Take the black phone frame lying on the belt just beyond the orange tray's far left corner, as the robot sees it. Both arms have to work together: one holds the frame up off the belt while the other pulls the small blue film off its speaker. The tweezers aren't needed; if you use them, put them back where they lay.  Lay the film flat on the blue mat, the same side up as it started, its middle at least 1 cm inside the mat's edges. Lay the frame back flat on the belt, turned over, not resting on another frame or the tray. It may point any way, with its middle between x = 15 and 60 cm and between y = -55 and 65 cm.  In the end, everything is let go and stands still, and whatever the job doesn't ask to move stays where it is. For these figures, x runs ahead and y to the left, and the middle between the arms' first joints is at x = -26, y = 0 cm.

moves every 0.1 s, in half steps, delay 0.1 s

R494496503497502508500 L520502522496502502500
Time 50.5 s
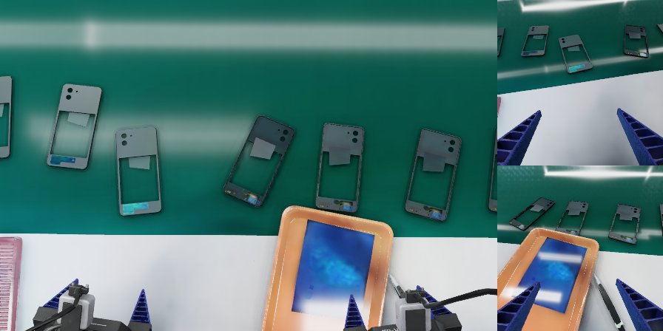C573 R552752279487558580599503514104e569688161 L445750281512556582599500485104e431690162

R487492507495502516500 L543506542494506501500
R493490507499502510500 L535496537
R493490507499502510500 L533502533496504502500
R489490507495502516500 L543510542492506503500e491552557
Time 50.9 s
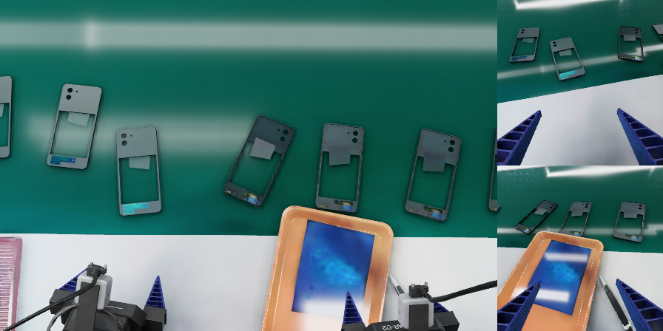C573 R550751279484559579599512512104e572689162 L451751286514559579598500483104e433698168

R487486511495502516500 L554504555494508501500e482558575
R487486511497504516500 L552506553494510503500
R485486511496504518500 L554506553494508503500
R487488509496502518500 L552508553494506503500
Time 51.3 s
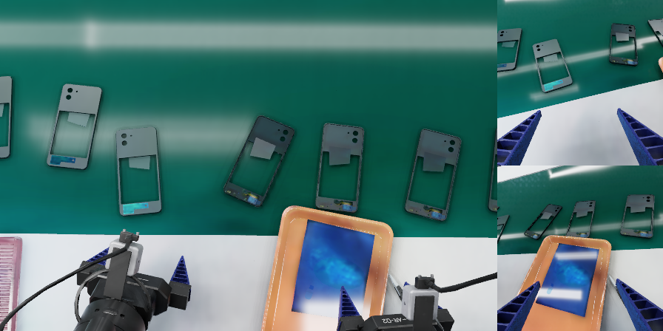C573 R547749281478560577597524509104e574690164 L461753296517564575597500478104e433708182

R489486511497502516500 L552510551494506503500e484536591
R489488509495504516500 L552510551494508503500e472530598
R487486511496504518500 L550510552494510505500
R487488511496502518500 L550512552494506503500
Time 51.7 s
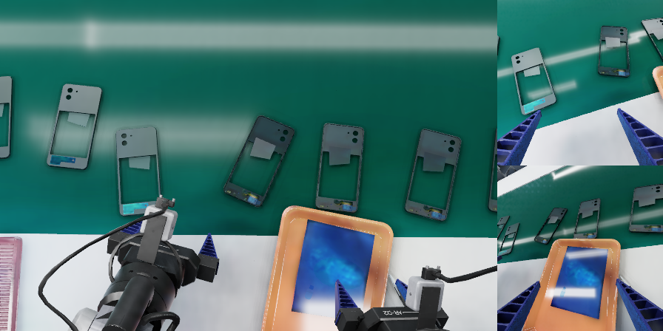C573 R544747282472560575593537505104e577692167 L471755306519568571596501473104e433715199

R487488511495502516500 L552514551492506501500e500512594
R489490509495502516500 L550514548492508503500e487504599
R487486509496504518500 L550514550494510503500
R489488509496504518500 L554518549492508501500
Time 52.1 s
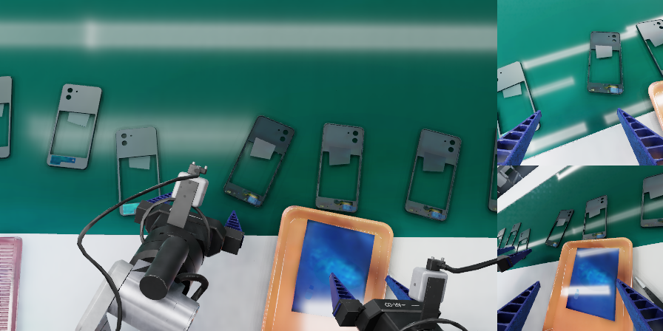C573 R541744284466558574587548502104e580694170 L481757317521572566595501469104e434717218

R487490509494502518500 L552520547492506503500e510490589
R489490511495502516500 L548520548492506503500e502482593
R489490509497504514500 L544522544492508503500
R491492507497502514500 L539520537494506501500
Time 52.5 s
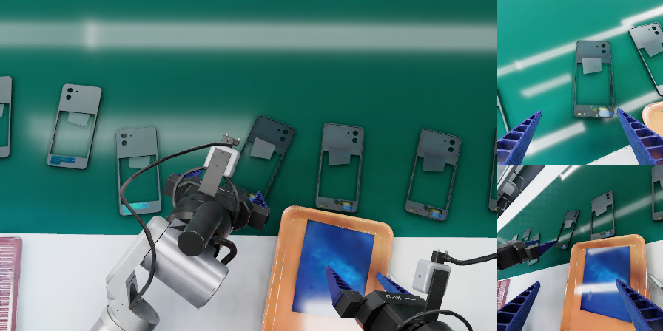C573 R538742285461556572581559498104e582695173 L492761327523576561593501465104e437716234

R492494505497502512500e511502509 L532516529494506501500e503480558
R497494508497502508500 L522514524496504502500e491476555
R496494506497502506500 L516512521498504502500
R496496504500502504500 L517514512
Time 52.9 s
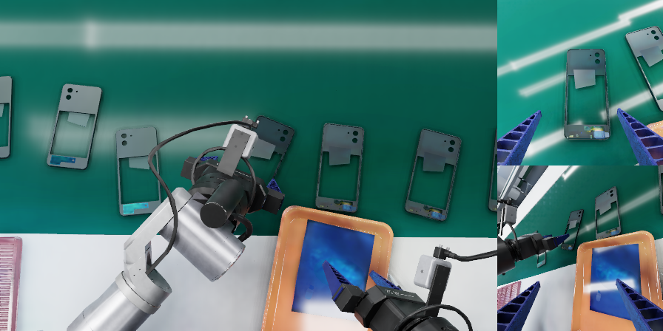C573 R536741286457555572576565495104e584695174 L497764333524578558592500462104e438712245

R496496504500500504500 L513510509498502502500
R496496502500500504500 L511508507e489482533
R500498502500500504500 L511506507498502500500e483478537
R500498502 L503506508
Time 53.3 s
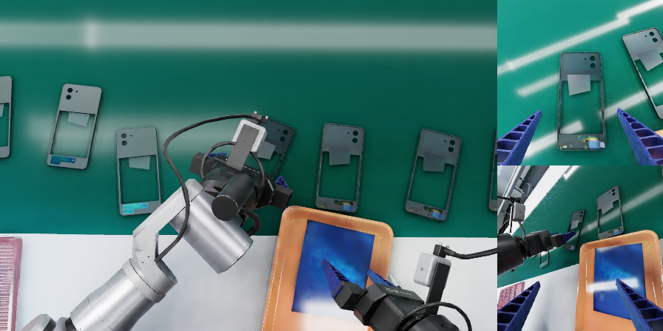C573 R535740287456554572574567495104e584696175 L500766334524579557592500461104e439710249

R500500502500502502500 L509506507
R498498504 L509508507496500500500
R498498502500500502500 L508504503e494484524
Le488488517
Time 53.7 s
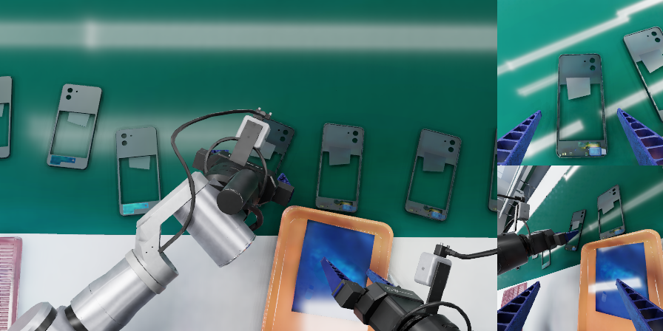C573 R535740287455553572572569494104e584696175 L502767336525580555592499460104e439707253

hold
hold
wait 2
L504512498500502500490
L504522498500500500490
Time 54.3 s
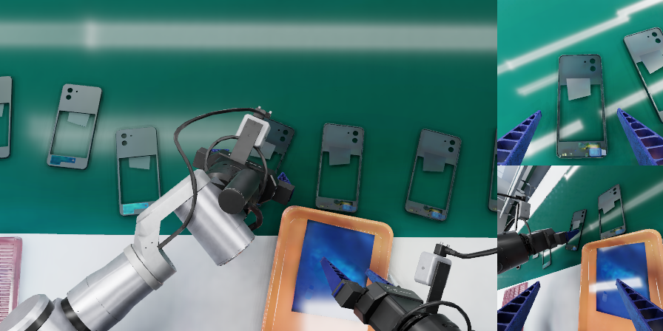C573 R535740287455553572572569494104e584696175 L502767336525580555592500460102e438706255

L502524498500500500494
L498518500e495494508
L496516502e493490511
L496508502
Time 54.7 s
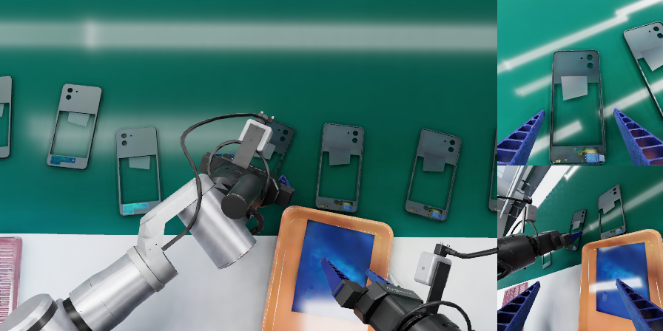C573 R535740287455553572572569494104e584696175 L502772336525579556591500459095e438706255

L498508500
L498510500
L498512500
L500510500e497492512
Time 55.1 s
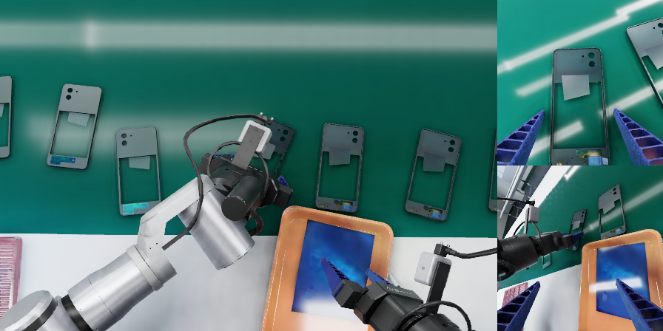C573 R535740287455553572572569494104e584696175 L502773336525579555591500459095e437706256

L498508500e495490514
L496504500
L496504498
L496504500
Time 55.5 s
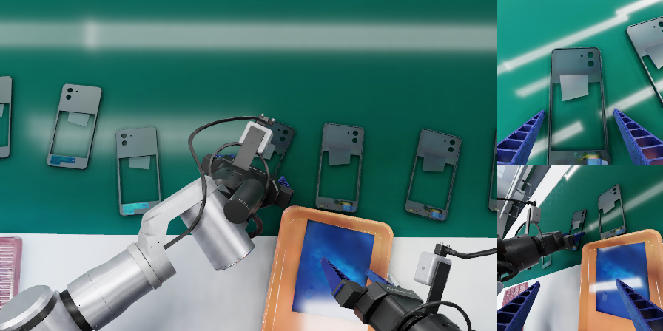C573 R535740287455553572572569494104e584696175 L503774336525579556591500459095e437704257

L496504500
L496504498
L496504498
L496504498
L496504498
R496498502497502506500 L498502498498498502460
R494494503497502510500 L498502498498498502460
R485488509494504520500 L500502498500500500460
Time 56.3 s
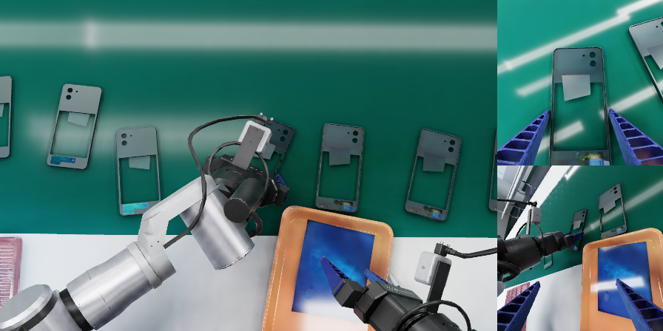C573 R535740287454553571571571493104e584696176 L502774336524579556592500460078e437704257

R479484512492506527500 L500502498500500500460
R479482514491506529500 L500486498498500500460
R479482514491506529500 L500470496498498498460e485486515
R479484514491506529500 L500452500493492487490e477484516
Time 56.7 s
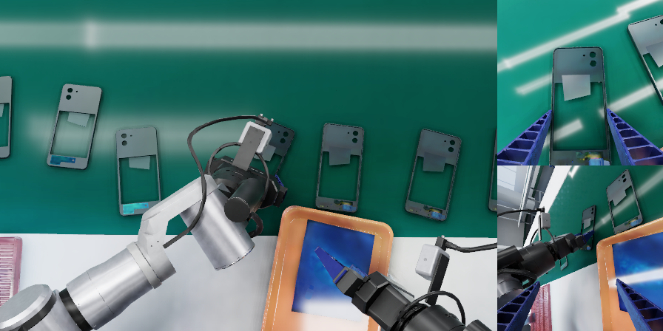C573 R530736290447547570555582486104e585698178 L502773335524580555592499460075e436704258

R477484514491506529500 L504442500486486479490
R477484514489506529500 L502438500484482475490
R477482514489504531500 L502438500484482475490
R475482514491504531500 L500440496482482474490
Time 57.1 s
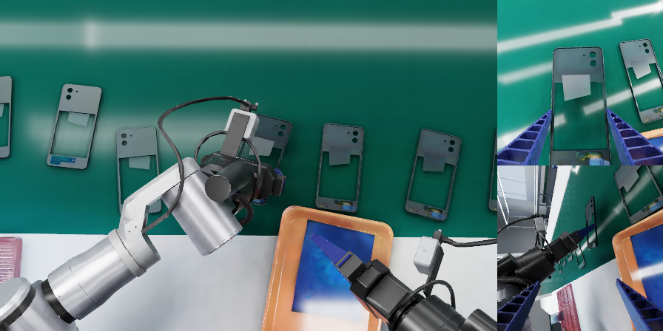C573 R525732293439539569533592478104e584700182 L502762334532582547594479473075e431702259

R477484514491506529500 L499440494482482474490
R475482514491506529500 L497442492484482475490
R475482514491506529500 L497444490484482475490
R475482514491506531500 L499444488482482474490
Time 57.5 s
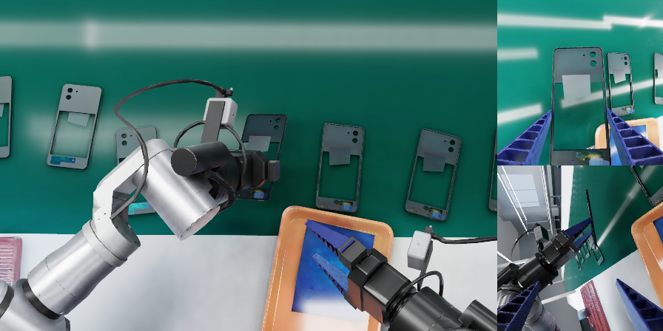C573 R521728295435530570514595472104e582703184 L502752331540582542591462487075e428701259

R475482512489506531500 L497442490482482474490
R477484512489506529500 L497444488482480474490
R475482512491504529500 L495444488484480475490
R475482514491504531500 L495446484484482475490
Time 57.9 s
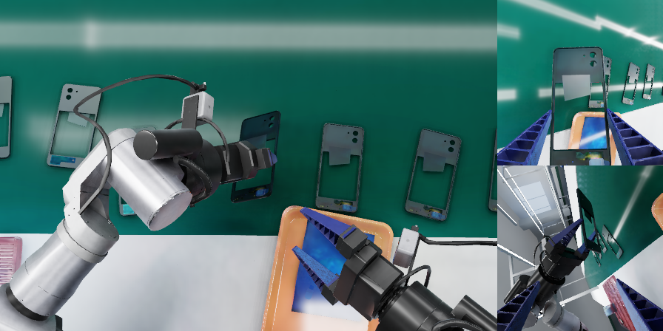C573 R516724298433521571492593465104e578706185 L501742328550579536583445506075e425701257

R475482514491506531500 L493446483482482474490
R475484514491506531500 L495446484482482474490
R475484512491506529500e493506509 L495448486484482475490
R485490507494502518500e513500509 L497466492491490485490
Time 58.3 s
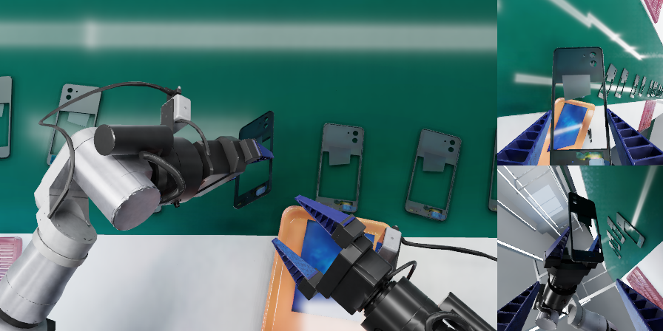C573 R511720301432510573470587461104e572708187 L501732324559573533570433525075e422703254

R486494503495500514500 L497472492493492487490
R485492507495502516500 L497470488491490485490e505510486
R483490507495504516500 L497472490491490487490
R488492505495502514500e506500504 L501474492493492489490
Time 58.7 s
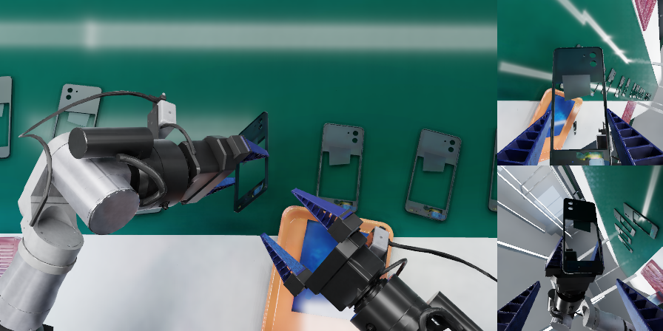C573 R508719302433505574460582458104e572709188 L500726321564570532561428535075e422704252

R490494503497502512500e513498507 L498478496495494492490
R492498501497500508500 L498482496497496492490
R492496499497500508500 L498484496497496494490
R494496501497500506500 L500486496497496494490
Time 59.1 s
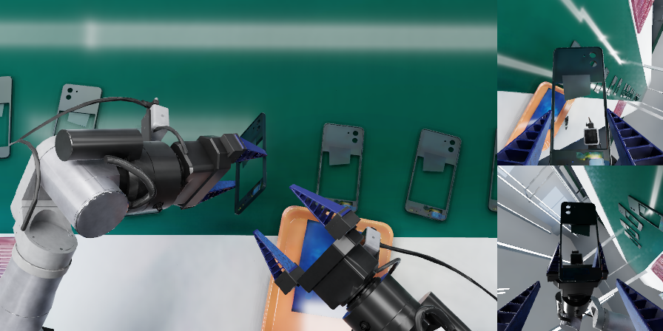C573 R507717303434501575453577457104e573709189 L499723320567567532555427540075e422705250

R492496501497500506500 L500484496497496494490
R492496503497502508500 L500484496497496494490
R494496501499502506500 L500488498
Re514498503 L500494500
